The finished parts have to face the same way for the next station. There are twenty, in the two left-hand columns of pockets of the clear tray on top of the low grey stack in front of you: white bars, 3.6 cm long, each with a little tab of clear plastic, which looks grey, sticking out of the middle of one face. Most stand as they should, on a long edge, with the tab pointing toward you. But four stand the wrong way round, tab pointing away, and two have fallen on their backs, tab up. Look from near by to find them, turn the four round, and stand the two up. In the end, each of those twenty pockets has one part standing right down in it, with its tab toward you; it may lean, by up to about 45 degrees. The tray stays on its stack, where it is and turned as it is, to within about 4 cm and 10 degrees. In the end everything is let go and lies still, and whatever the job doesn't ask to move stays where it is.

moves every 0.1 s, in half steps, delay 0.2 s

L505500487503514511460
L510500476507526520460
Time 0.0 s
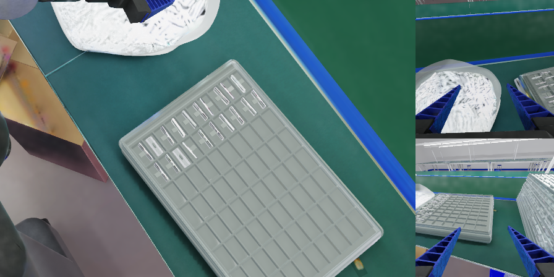C573 R513736248565530570573502432104e420671173 L480735390573559534544498410104e386730343

L516496470507530523460e509474590
L515500463506530525460e509468594
L515502463509532524460
L518504457507532523468
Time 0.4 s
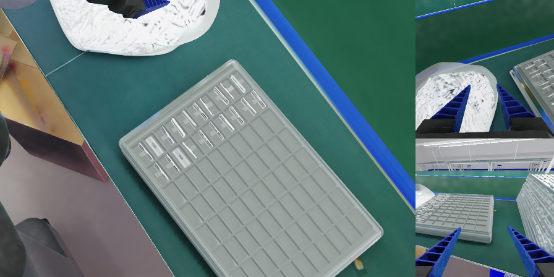C573 R513736248565530570573502432104e420671173 L482735384568569522524507403043e389726353

L518506457506530525484
L520506454506530525494e543458561
L521508452507532523500e540452561
L518512455509532524500
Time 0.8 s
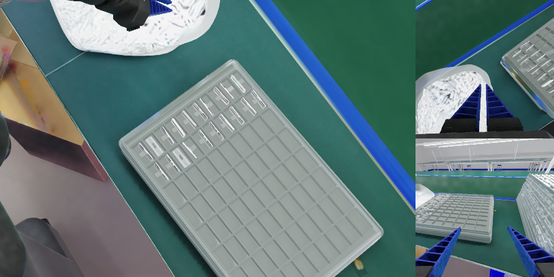C573 R513736248565530570573502432104e420671173 L486737373559580510500513401011e398720364

L521514450506532525500
L522514448506530525500e560454529
L522518448506530525500e558448528
L519518456509530524500
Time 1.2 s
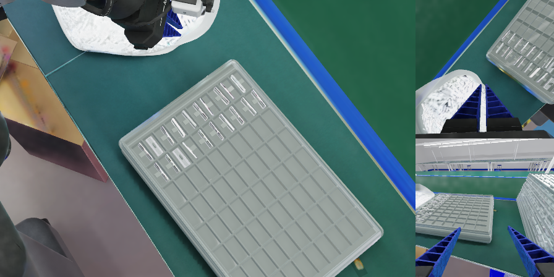C573 R513736248565530570573502432104e420671173 L490740362546589502474515405011e408712371

L519520453507532523500
L520522451506532525500e564454498
L518524455508530526500e565446497
L519520465508526521500
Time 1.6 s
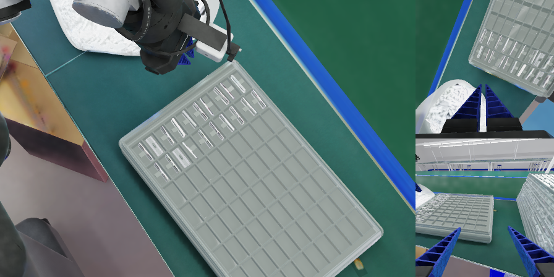C573 R513736248565530570573502432104e420671173 L493744352529596497450512414011e420704372

L513512475503516514500
L510510480503514514500e535464495
L509512482505518515500e537456496
L511510486506518513500
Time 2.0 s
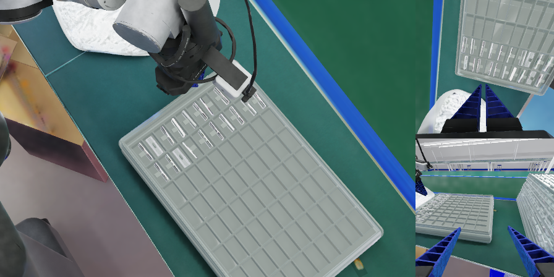C573 R513736248565530570573502432104e420671173 L496748345516599497436508423011e430697370

L507508488504510509500
L507508488502510508500
L505508491502510508500e522462499
L503506490502510508500e522456502
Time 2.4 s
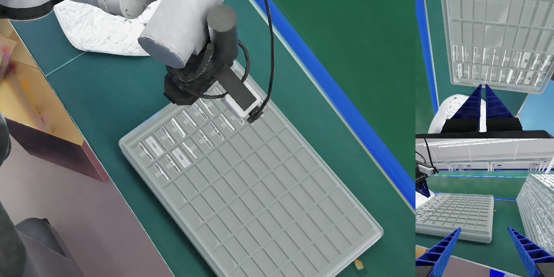C573 R513736248565530570573502432104e420671173 L497750342508600498428505431011e436691368

L506504501506510506500
L506506494505508508500
L506506490502508508500
L503502495501506505500e513476494
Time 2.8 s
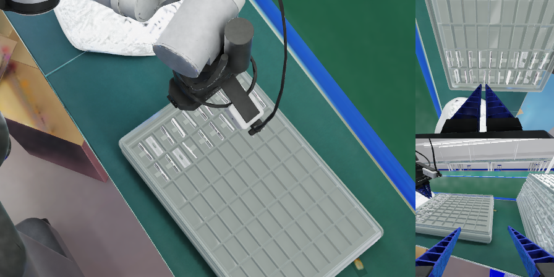C573 R513736248565530570573502432104e420671173 L498751340502600500423502436011e440685366

Le504480505
L502498508
hold
hold
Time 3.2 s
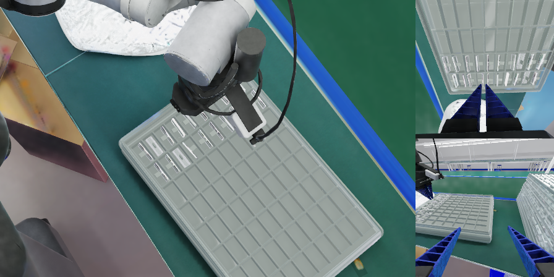C573 R513736248565530570573502432104e420671173 L498751339500600500421500439011e442683365

hold
hold
L502508501
L503516502
L502516501
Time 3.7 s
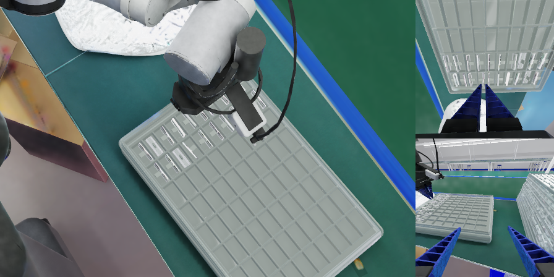C573 R513736248565530570573502432104e420671173 L498752340500600500421500438011e442683365

L498512499e500488507
L499510497e500484507
L501508505
L502508501
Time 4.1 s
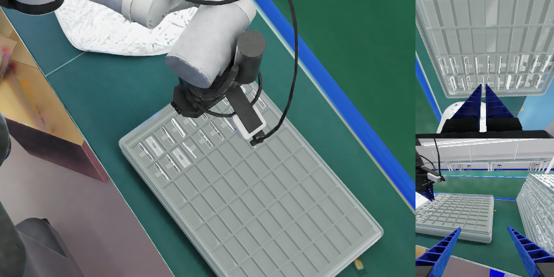C573 R513736248565530570573502432104e420671173 L498755340500600500421500439011e442683365

L502506501
L500504500
L499504497e501488505
L499504497500502500490e501486505
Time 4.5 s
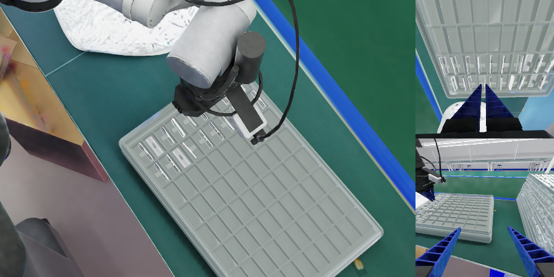C573 R513736248565530570573502432104e420671173 L499755340500600500421500438011e442681365

L500502500500502500490
L502502501
hold
hold
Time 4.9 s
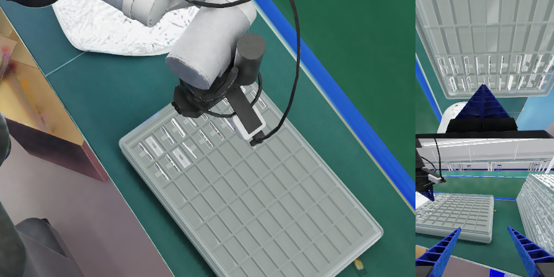C573 R513736248565530570573502432104e420671173 L498755340500600500421500439002e442680366

hold
L502494501
L502486501
L502476501
L503472499
L504482500501454498499
L504494500501410498499
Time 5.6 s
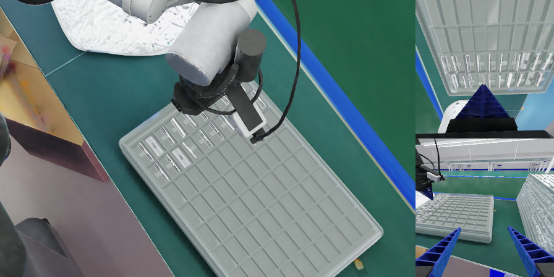C573 R513736248565530570573502432104e420671173 L498752340500600500421500439002e443679366

L503500499500398500499
L500502500499398502499e500498500
L500500500498398499499e499496502
L504498505501400498499
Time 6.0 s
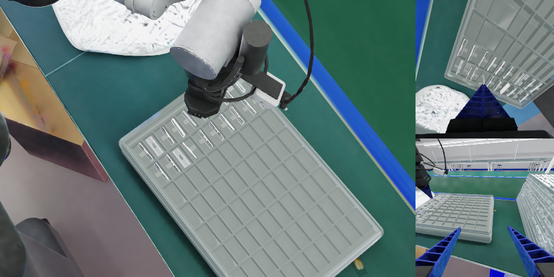C573 R513736248565530570573502432104e420671173 L499751340499600500483500402002e443679366

L503500502500400500499
L501502498500398500499
L501500498500398500499
L499500497498400499499
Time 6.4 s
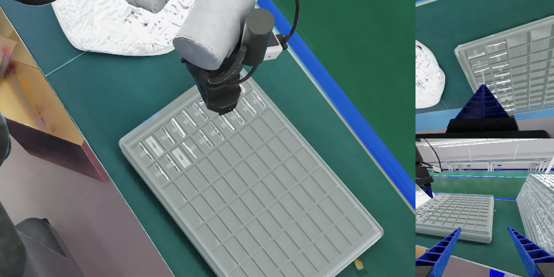C573 R513736248565530570573502432104e420671173 L500751342500600501558501418002e442680366

L501500498498400499499
L500500500499400502499
L500500500500400500500
L501500498498400499499e491502511
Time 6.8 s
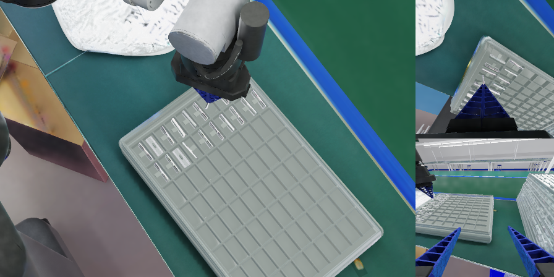C573 R513736248565530570573502432104e420671173 L499751342499600501598501482002e440682368

L499500497498400499499e491500511
L502500504500398500500
L502504497500444500500
L499506497500490500500
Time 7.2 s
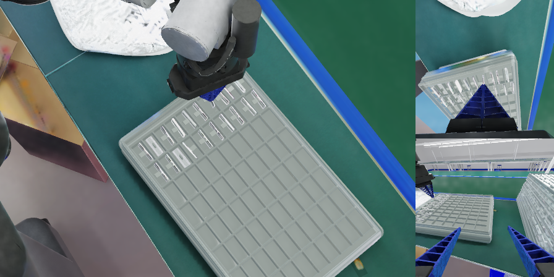C573 R513736248565530570573502432104e420671173 L499751342500600500582500558002e439683369

L499504495
L499502497e501490503
Le502490504
L502498504
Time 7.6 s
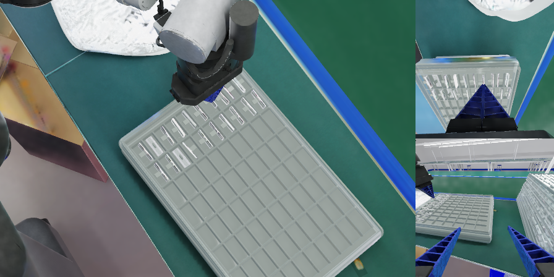C573 R513736248565530570573502432104e420671173 L499752341499600499579501561002e439684369

hold
hold
hold
L500504496
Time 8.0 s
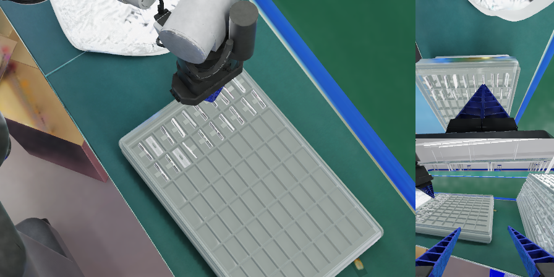C573 R513736248565530570573502432104e420671173 L499752342500600500579500561002e439683369

L500506493
L501508494
L501510498
L500512500e501490503
L500514500e502488504
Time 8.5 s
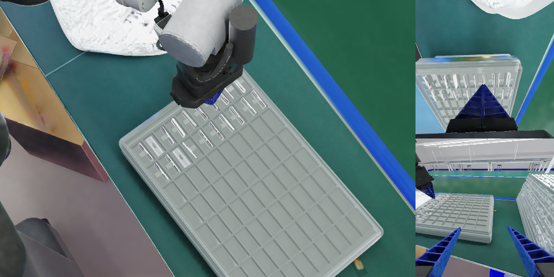C573 R513736248565530570573502432104e420671173 L500753341500600500579500561002e439683369

L501510505
L501506503
hold
hold
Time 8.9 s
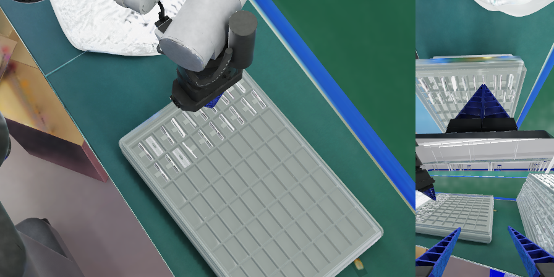C573 R513736248565530570573502432104e420671173 L499755341500600500579500561002e439683369

hold
L501500503500500500514
L499500502500500500509
L500500500500500500506
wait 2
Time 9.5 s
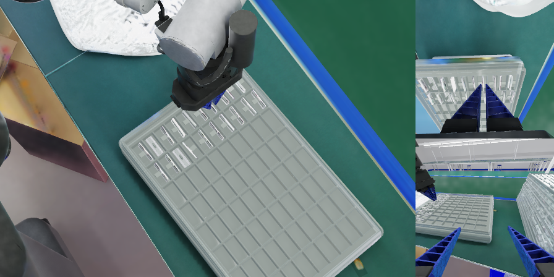C573 R513736248565530570573502432104e420671173 L499755341500600500579500561011e439682369

hold
L502484501
L502470501
L515476514
L524494519
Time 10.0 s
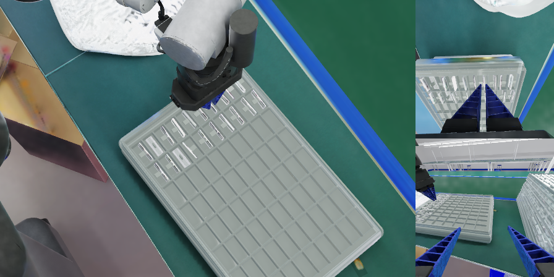C573 R513736248565530570573502432104e420671173 L499753341499600500579501561011e439682369

L524502519
L520500514
L516500512
L514500508
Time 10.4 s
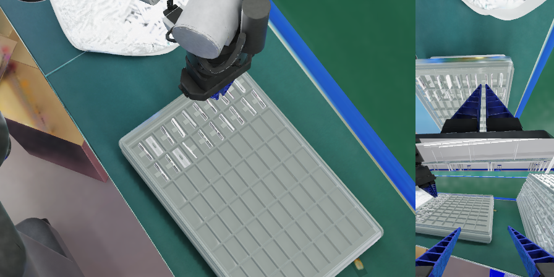C573 R513736248565530570573502432104e420671173 L503752345499600500579501561011e441680368

L512500507
L510502506
L509506505e505490496
L507508504e505492496
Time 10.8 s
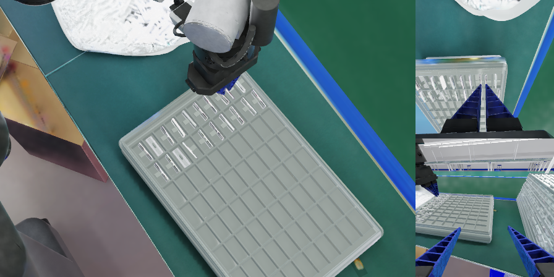C573 R513736248565530570573502432104e420671173 L506753347499600500579501561011e442679366

L503504507
hold
hold
hold
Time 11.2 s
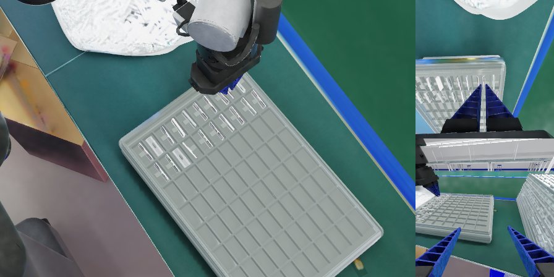C573 R513736248565530570573502432104e420671173 L506754347499600499579501561011e443678366

L503504499
L504510500
L503510499
L500508500
L498506499
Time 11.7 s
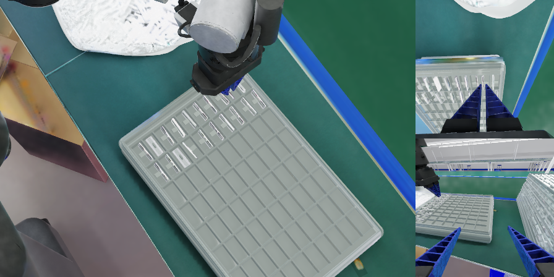C573 R513736248565530570573502432104e420671173 L507755347500600500579500561011e443679365

L497504501
L499502502500500500490
L500502500500500500490
hold
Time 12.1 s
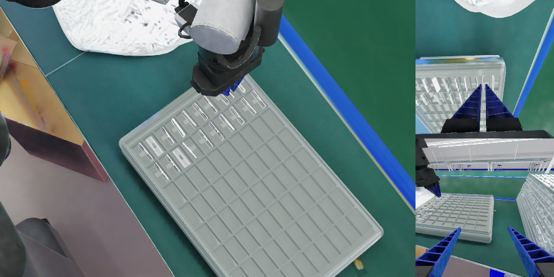C573 R513736248565530570573502432104e420671173 L507755347500600500579500561003e443679365

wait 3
L499494502
L499486502
L500476500
L504468500
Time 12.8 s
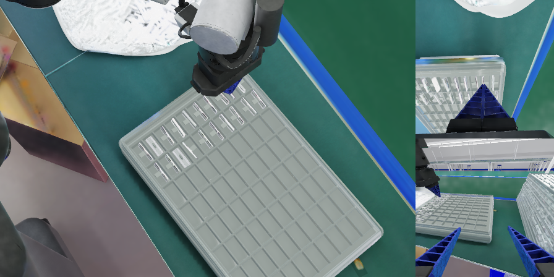C573 R513736248565530570573502432104e420671173 L507755347499600500579501561002e443679365

L504478500500544500500
L503490502500590500500
L502496504500602500500
L503496502500602500500
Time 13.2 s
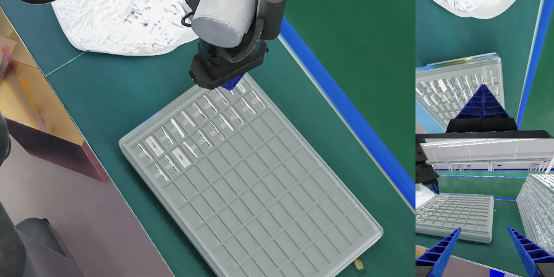C573 R513736248565530570573502432104e420671173 L507751347499600500595501531002e444676364

L503496502500600500500
L502496501500600500500
L502496504500600500500
L503496502500600500500
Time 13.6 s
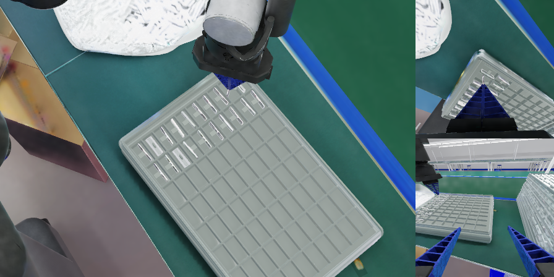C573 R513736248565530570573502432104e420671173 L508751348500600500589500454002e446675361

L502496501501600498500
L502496501501600498500
L503496499500602500500
L505496499500602500500
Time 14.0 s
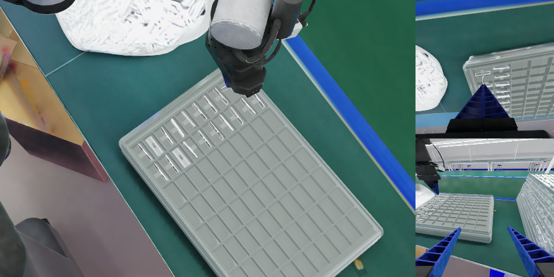C573 R513736248565530570573502432104e420671173 L508752348500600500531500405002e448674359

L504496500500602500499
L503496502501602498499
L503496499501602498500
L502496501500602500499
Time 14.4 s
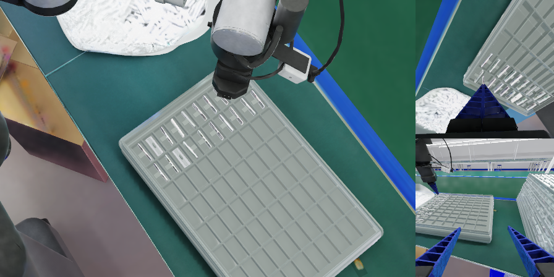C573 R513736248565530570573502432104e420671173 L509752348500600500455500411002e448673358

L503502502500556500500e497510501
L503506502501512498499e499512497
L499506495
hold
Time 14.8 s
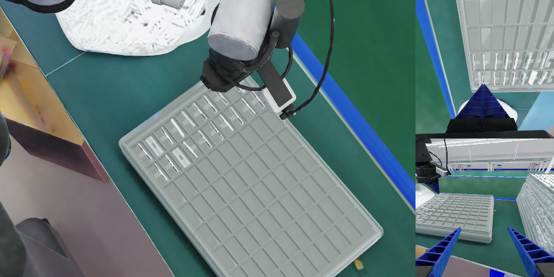C573 R513736248565530570573502432104e420671173 L509752348500600501421501439002e448674359

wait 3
L501502498
L500506500
L498510499
L497514501
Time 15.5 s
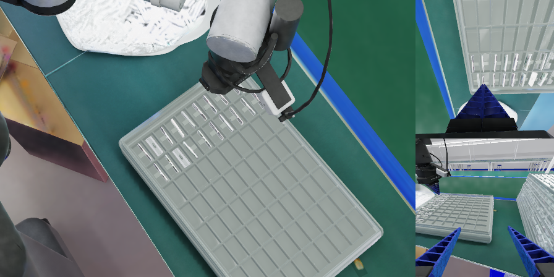C573 R513736248565530570573502432104e420671173 L509753348501600500421501439002e448675359

L498514499
L500508500
hold
hold
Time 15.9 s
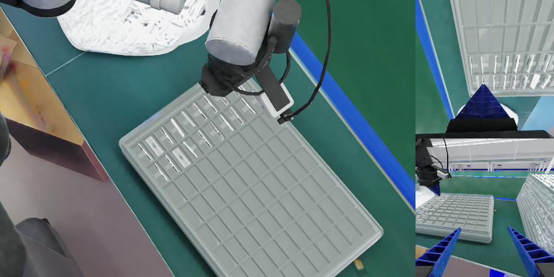C573 R513736248565530570573502432104e420671173 L509755348501600500421501439002e448675359

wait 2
L500500500500500500514
L500500500500500500510
L500500500500500500506
hold
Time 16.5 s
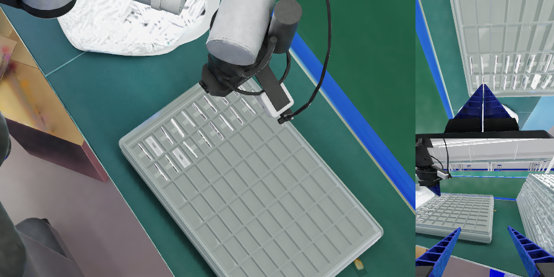C573 R513736248565530570573502432104e420671173 L509755348501600500421501439012e448675359

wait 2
L500486500504500493500
L502470501510500487500
L505480503507502492500
L508498502
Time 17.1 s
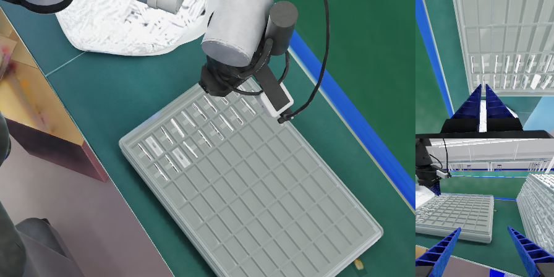C573 R513736248565530570573502432104e420671173 L510752349505600504422507438012e447675360

L512504507
L510502506
L509504505
L507508504
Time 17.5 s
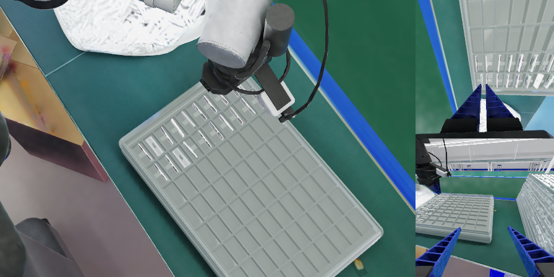C573 R513736248565530570573502432104e420671173 L511752349506600505421507439012e447674361

L505508503
L501504503
hold
hold
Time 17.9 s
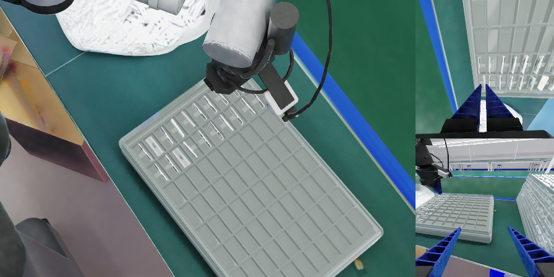C573 R513736248565530570573502432104e420671173 L512754350506600505421507439012e447675359

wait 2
L500504500
L500510500
L500510500
L500508500
L500504500
hold
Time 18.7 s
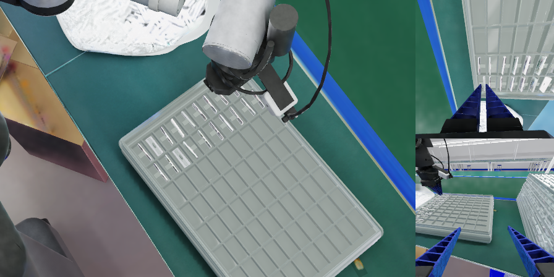C573 R513736248565530570573502432104e420671173 L512755350506600505421508439012e447675359

L500502500500500500489
L500502500500500500489
hold
hold
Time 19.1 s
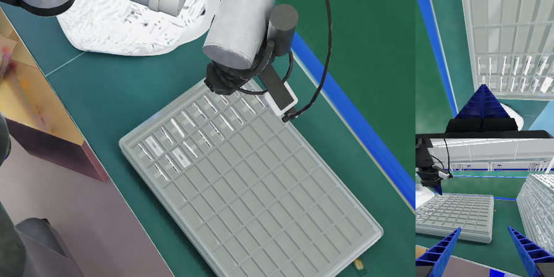C573 R513736248565530570573502432104e420671173 L512755350506600505421508439002e447675359

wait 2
L498494499
L498486499
L502474501
L505466503
L506476501497456498499
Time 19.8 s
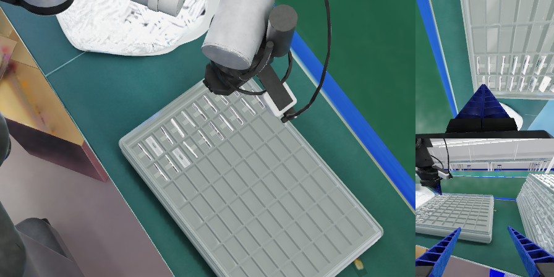C573 R513736248565530570573502432104e420671173 L512754350505600505421507439002e447675359

L503490502495410497499
L502496501494396494499
L503494502494398494499
L501496503493400496499
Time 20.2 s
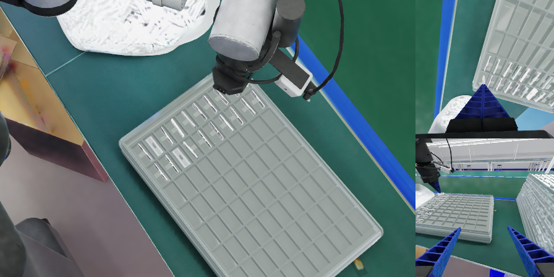C573 R513736248565530570573502432104e420671173 L513751350506600505464507407002e448674358

L501498503493398496499
L502498501495398497499
L502498501495398497499
L502498501493398496499
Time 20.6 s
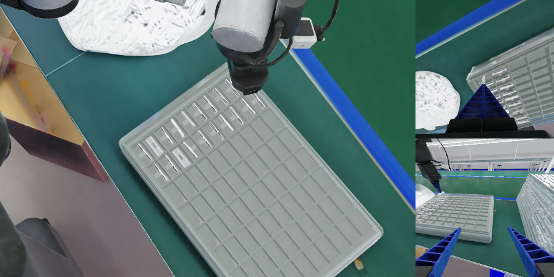C573 R513736248565530570573502432104e420671173 L513751351505600505540502408002e448675358

L500498500493400496499
L501496503494398494499
L502496501494398494499
L501498503493400496499e490522508
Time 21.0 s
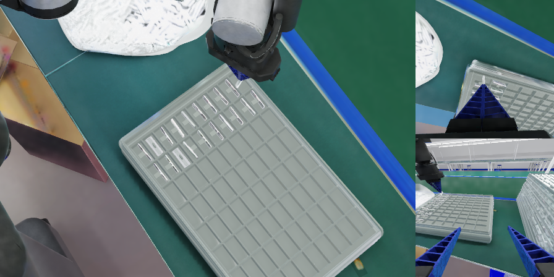C573 R513736248565530570573502432104e420671173 L513751352505600505593497464002e447677360

L500496500493400496499e490522506
L500498493491400495499
L502496497494400494499
L502502501497444498499
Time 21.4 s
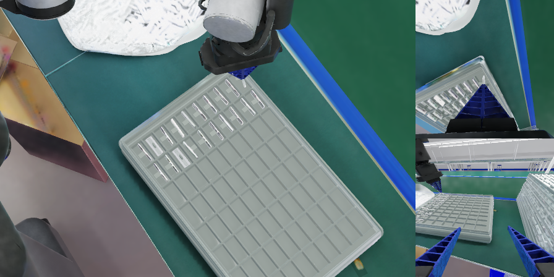C573 R513736248565530570573502432104e420671173 L513751352505600504592494540002e445680362

L500506500498490499499
L500508500
hold
hold
